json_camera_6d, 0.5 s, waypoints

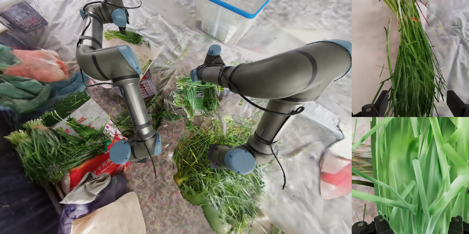R 237 -325 897, 2 28 96, -1 96 -28, 67. L -398 -714 798, -21 -12 97, 27 -96 -6, 87. Camera 946, -2 -28 -96
{"right": {"position": [0.237, -0.325, 0.897], "rotation": [1.000, 0.005, -0.020, -0.011, 0.960, -0.281], "gripper": 0.067}, "left": {"position": [-0.398, -0.714, 0.798], "rotation": [-0.941, -0.248, -0.229, 0.268, -0.962, -0.058], "gripper": 0.087}}

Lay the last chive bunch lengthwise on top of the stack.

{"right": {"position": [0.237, -0.334, 0.861], "rotation": [1.000, 0.005, -0.021, -0.011, 0.962, -0.274], "gripper": 0.088}, "left": {"position": [-0.398, -0.714, 0.799], "rotation": [-0.941, -0.248, -0.228, 0.268, -0.962, -0.058], "gripper": 0.087}}
